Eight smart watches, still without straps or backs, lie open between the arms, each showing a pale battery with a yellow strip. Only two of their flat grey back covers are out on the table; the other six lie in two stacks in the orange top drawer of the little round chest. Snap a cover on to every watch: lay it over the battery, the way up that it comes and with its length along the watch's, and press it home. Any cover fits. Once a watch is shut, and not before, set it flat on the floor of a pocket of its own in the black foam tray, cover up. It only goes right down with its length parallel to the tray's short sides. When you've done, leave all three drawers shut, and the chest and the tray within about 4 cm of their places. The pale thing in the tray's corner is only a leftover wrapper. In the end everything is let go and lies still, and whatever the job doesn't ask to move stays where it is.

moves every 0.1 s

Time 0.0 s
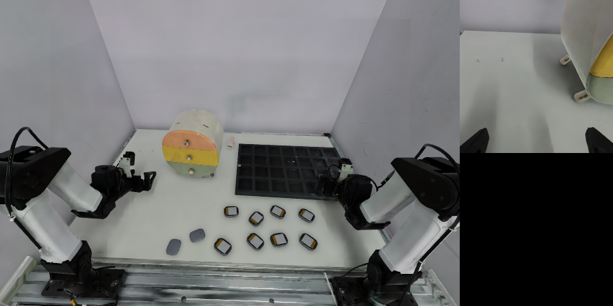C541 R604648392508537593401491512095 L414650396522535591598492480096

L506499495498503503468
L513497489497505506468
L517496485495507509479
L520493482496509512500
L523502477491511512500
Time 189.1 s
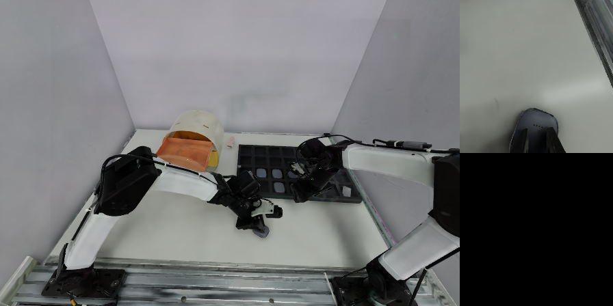C541 R569648366493599512410499456066 L532662343563576484476499403020

L480448503499485497500
L482448505501485495500
L478451510503480493500
L478457517504476492500
L468466517504471494500
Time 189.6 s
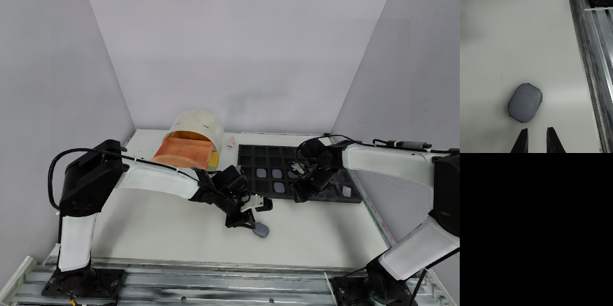C541 R569648366493599512410499456066 L521652341565576492493496400020

L467462521505468493500
R490498494500496500500 L470455524507467490500
R479495489501492500500 L470454525507466489500
R469498482500488500500 L469456524507466490500
R466502480500487500500 L467458523507466491500
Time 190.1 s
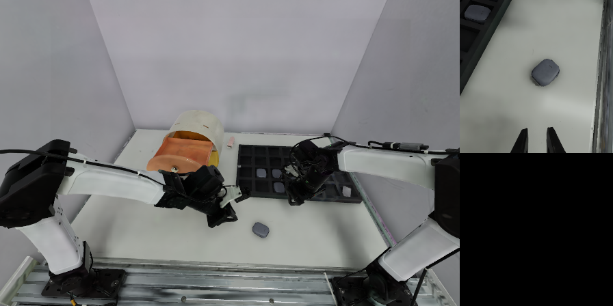C541 R562648363492599512415499447066 L506643344566573517527498404020

R466505479500487500500 L466459522507466491488
R466507479500488500500 L464460520507466492488
R466509479500488500500 L462461520508465492493
R466511479499488499500 L459464518507465494500
R467512480500488499500 L455469518507465495500
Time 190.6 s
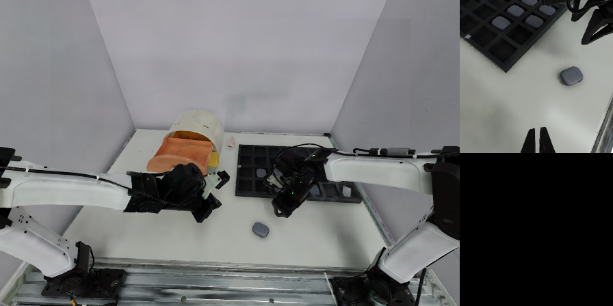C541 R547650353489599510427499432066 L492633348560567543558500419007

R466512481500488500500 L452471518506465496500
R464509482501488500500 L450472518506465497500
R463507484501488501500 L449472517507465497500
R465511485501489500500 L448472515507465498500
R468516486501490500500 L447473514508464498500
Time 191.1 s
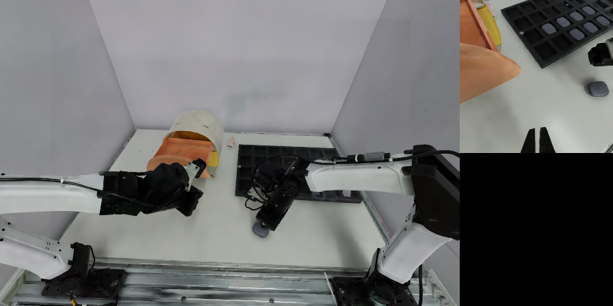C541 R532654345488599507441499419066 L477625351543564563582500443007

R481525491500494500500 L445473514508464499500
R490530497 L445469514509464499500
R498527502 L446464519509464498500
R502525501 L449458524511465497500
R504518500 L463463529510473497500
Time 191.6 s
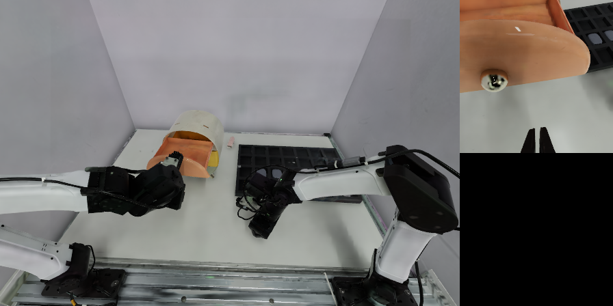C541 R528661343487599507444499417066 L463621354520563575596503472007

R503512500 L474470532509481498500
R505509499 L484477531508488499500
R506508498 L493480528508493499500
R508508497 L501479535508496499500
R508509497499500497500 L506478544508498498500
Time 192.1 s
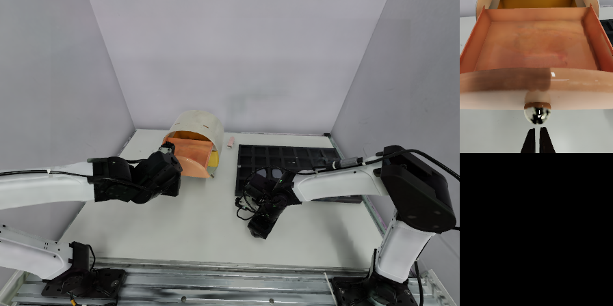C541 R527662344485599508444499417066 L456619362508562578599504486007

R507508498 L508477545507499497500
R505505499 L511476548508500497500
R503502500 L513473550508501496500
R502500501 L513472548509501496500
R501499502 L512471547509500495500
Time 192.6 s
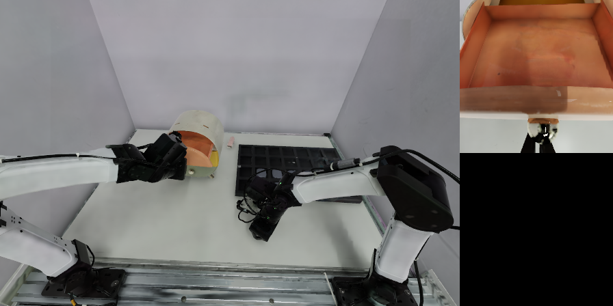C541 R529665343488599507444499417066 L457621379506563577599506488007

R500499502 L512471542509500495500
L511471539509500496500
L510471536509500496500
L508471530510500496500
L507471527510499496500
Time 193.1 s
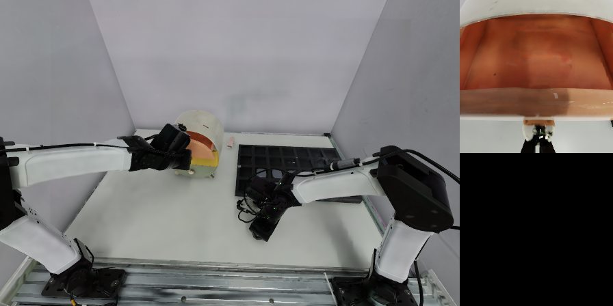C541 R529665343488599507444499417066 L459621388507564577599505487007

L506471524509499496500
L506471524509499496500
L505471523509498496500
L504471522509498496500
L504471521509498496500
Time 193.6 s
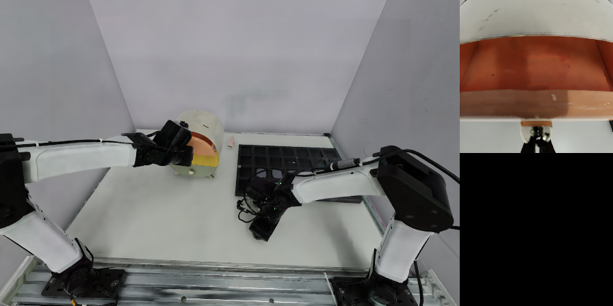C541 R529665343488599507444499417066 L460622393508564577599505486007

L504471521509498496500
L503471518510498497500
L503471516510498497500
L502471514510498497500
L503471513509498496500
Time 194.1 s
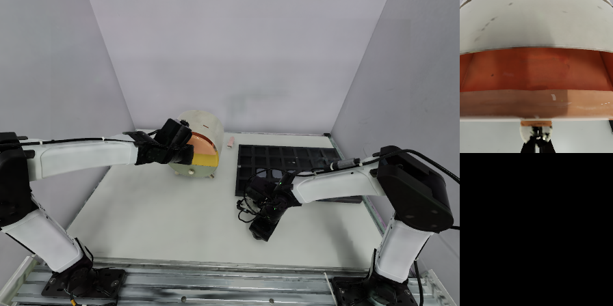C541 R529665343488599507444499417066 L460621394508564577599505485007

L503471513509498496500
L502471513509497496500
L502473512509498497500
L501479509507498498500
L499487506505498499500
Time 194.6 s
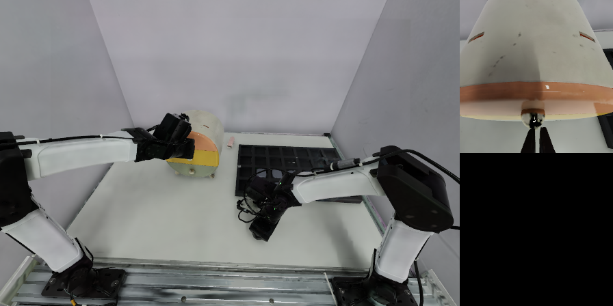C541 R529665343488599507444499417066 L462616397510559580599502486007

L497493503503498500500
L497496501
L497498500
L497500499
L498503497
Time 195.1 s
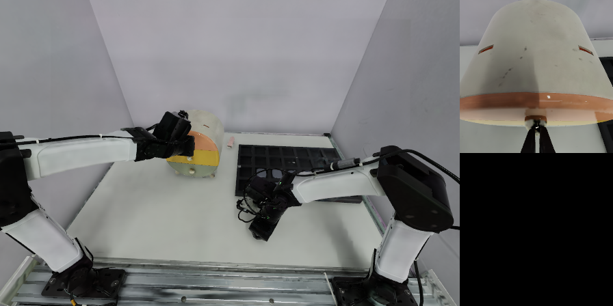C541 R529664343488599507444499417066 L462614398509555583599502488007

L498504496
L499504496
L499504496
L499504496
L499504496
L499503497
L500503497
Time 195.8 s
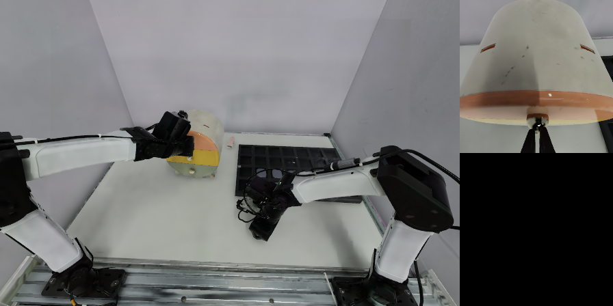C541 R529664343488599507444499417066 L461614398509556583599502488007

L500503498
L501503499
L501502499
L501502499
R500500500500500500469 L500495489
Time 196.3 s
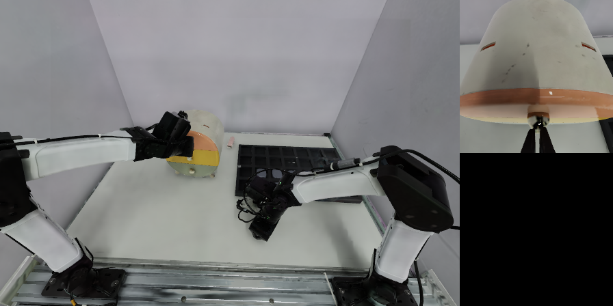C541 R529664343488599507444499417061 L461614398508556582599503488007

R500500500500500500469 L499488480
R500500500500500500480 L497482467499500500540
R502498498499500500493 L496479460500499500540
R502498498499500500493 L494487466499498501528
R501498498499500500493 L491491467499497502540
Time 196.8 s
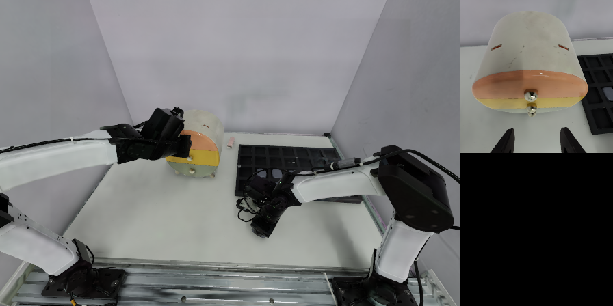C541 R528664344488599508444500417043 L462605387513555583599500484046

R501498497 L488494466498496503540
R501498497 L489497471498496504535
R501498498 L491500481498496503512
R502497498 L492505493499495503507
R501491498 L494508500499495503500
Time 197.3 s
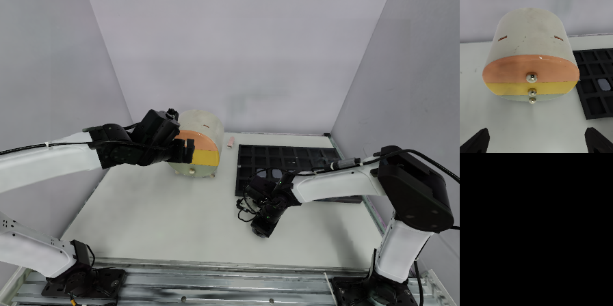C541 R529664343488599508444500417043 L460601378513556582599500484095

R501484498 L495506501500496503500
R501474509500507501490 L497506502500497502500
R503466520500514501490 L497505502500497502500
R504472518500514501504 L498505502500497502500
R508478523499519500500 L499506501
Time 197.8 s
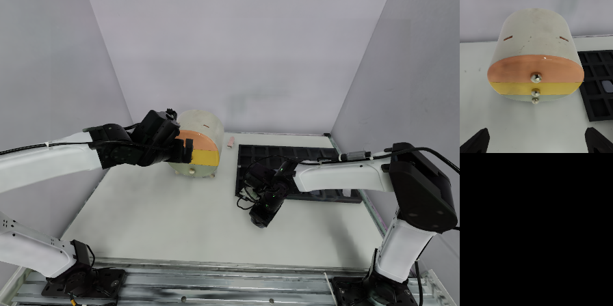C541 R527656348487599509439499421043 L459601378510556582599501487095

R512485524498522499500 L500506501
R512486532499526498490 L500504501
R512489538499529498490 L500503500
R513498538498529497504
R515504536497529496500
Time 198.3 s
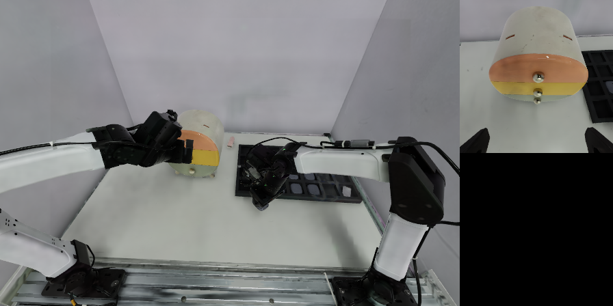C541 R529648362488598513419498442043 L458602378508556583599503489095

R515507536497530496500
R514506537498530496500
R513506538498530497490
R514507537498530497490
R515506537498530497504
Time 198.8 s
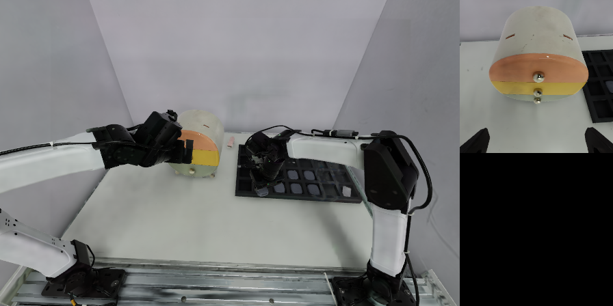C541 R532648376492599514405497468043 L458602378508556582599503489095

R515506534498529497500
R513506525498523496500
R512509519498520496490
R511512515498517496490
R511514515498516496504
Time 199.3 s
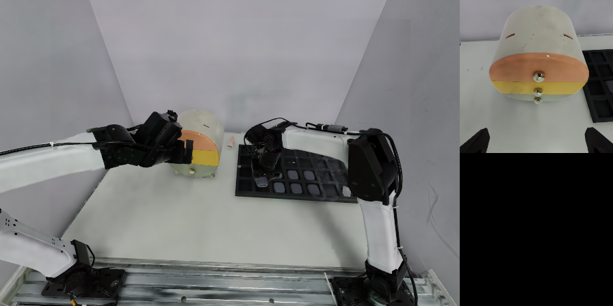C541 R534648387496599515400497494043 L458602378508556582599503489095

R511514515499514496500
R511512513499513497500
R510510509499510497500
R508511505499507497500
R507514503499505497500
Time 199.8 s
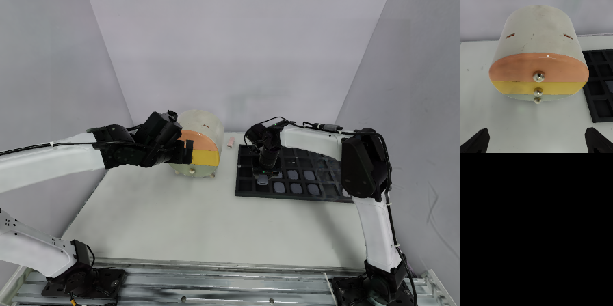C541 R535649390498599515400497503043 L458602378508556582599503489095

R507517502499504497500
R507519502500504497500
R507519502500504497500
R507518502500504497490
R506515503500503497490
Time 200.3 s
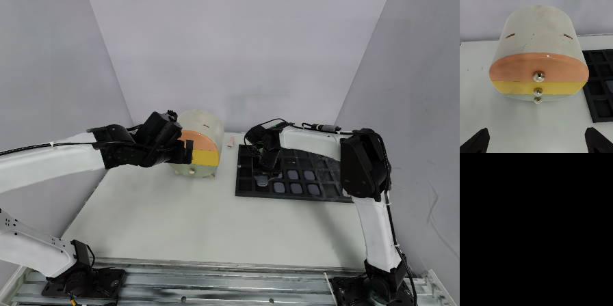C541 R535651390498599515400497504043 L458602378508556582599503489095

R506514503500503497504
R507514502500503497500
R506513501499503497500
R505508501499502498500
R502502502
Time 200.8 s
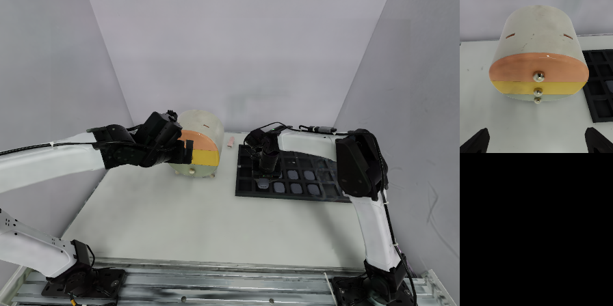C541 R537655390501599514400500506043 L458602378508556582599503489095

R500498502
R499497501
R499497501
R499497501
R499497501
R499497501
R499497501
R499497501
R499497500
R499497500
R499498500
R499498500
R499498500
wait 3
R500499499500500500490
R500502498
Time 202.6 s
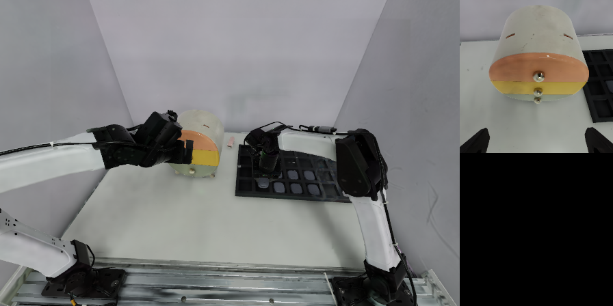C541 R537654391501599514400500506043 L458602378508556582599503489095

R500505497500500500504
R500509497
R500512496
R500512496
R500512497
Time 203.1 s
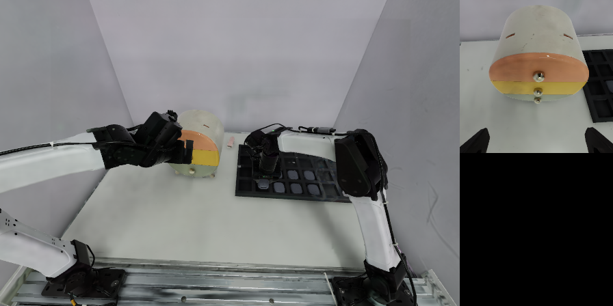C541 R537656391501599514400500506043 L458602378508556582599503489095

R499512498
R500513498
R501514497
R501513497
R501513497
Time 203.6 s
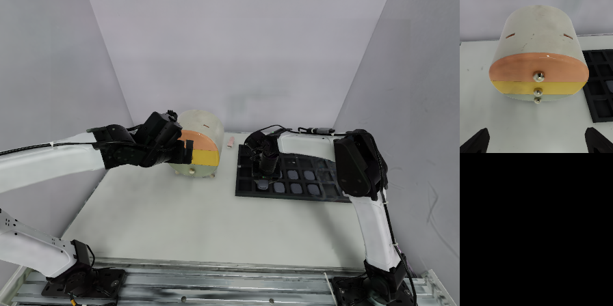C541 R537657391500599515400499506043 L458602378508556582599503489095

R501512497
R501512496
R502512495
R502512495
R502511496
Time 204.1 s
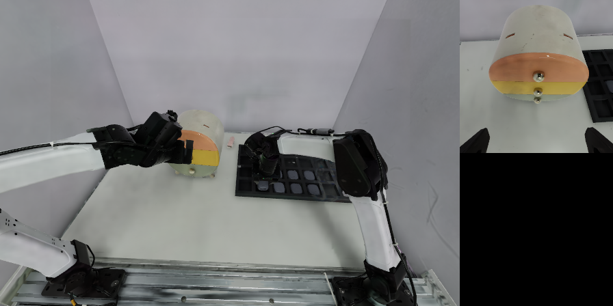C541 R537659391500599515400499506043 L458602378508556582599503489095

R500507498
R500505499
R500504499
R500502499
hold
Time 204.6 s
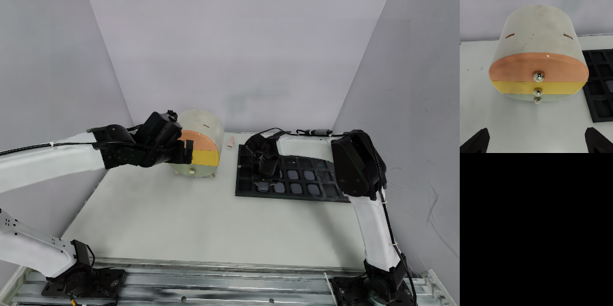C541 R537660391501599514400500506043 L458602378508556582599503489095

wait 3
R500500500
R500501500
R500501500500500500514
R500501500500500500505
hold
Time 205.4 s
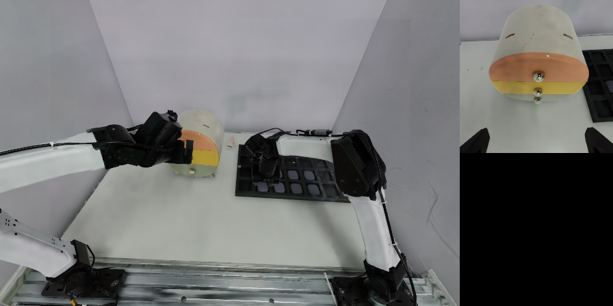C541 R537660391501599514400500506050 L458602378508556582599503489095

R500501500500500500495
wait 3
R501500500
R501499499
R501495499
R500490499
R500480499
R501470499
R502455499500500500527
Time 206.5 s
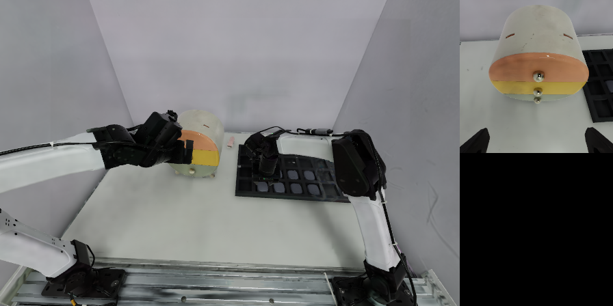C541 R537659391501599514400500506048 L458602378508556582599503489095

R504446497500500500527
R509441492500500500539
R513439488500500500522
R512449488501500500514
R509461492
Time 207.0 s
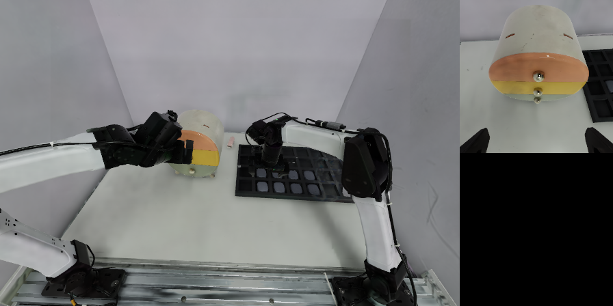C541 R538645389502599513400501506095 L458602378508556582599503489095

R507473495
R505480497
R504481498
R503481499
R502482500
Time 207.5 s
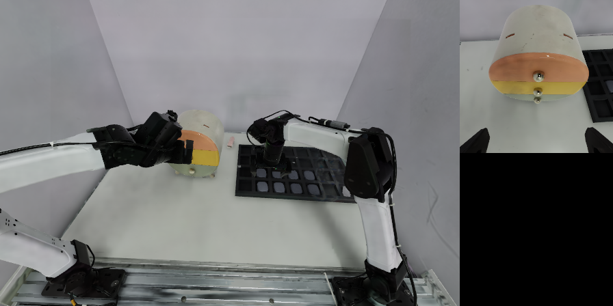C541 R540642388503599512400502506095 L458602378508556582599503489095

R501483502503500502500
R501490502
R502498501
R502504501
R501505500
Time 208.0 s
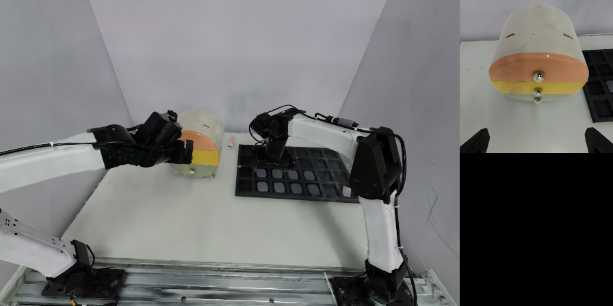C541 R540638389500599515400499507095 L458602378508556582599503489095

R501505500
R500505500
R500505500
R500505500
R500505499
R500505499
R500505499
R500504500
R500504500
R499503500
R499503500
R499502501
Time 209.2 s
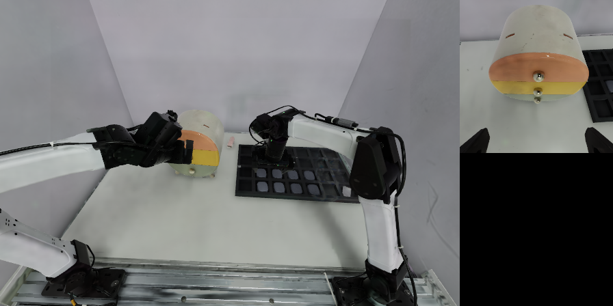C541 R540638388501599515400500507095 L458602378508556582599503489095

R499502501
R499502501
R499502501
hold
hold
hold
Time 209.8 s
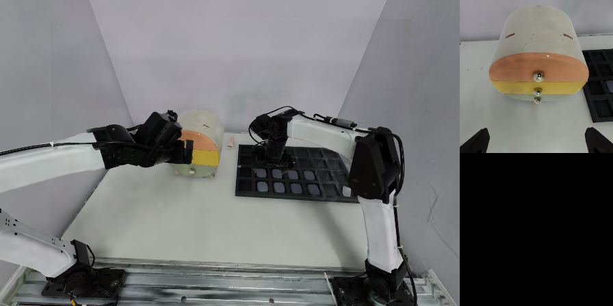C541 R540639388501599514400500507095 L458602378508556582599503489095

hold
hold
hold
hold
hold
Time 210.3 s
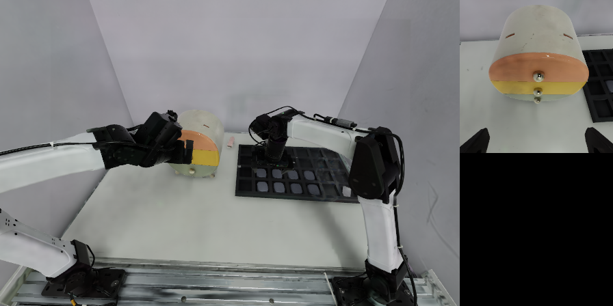C541 R540639388501599514400500507095 L458602378508556582599503489095

done
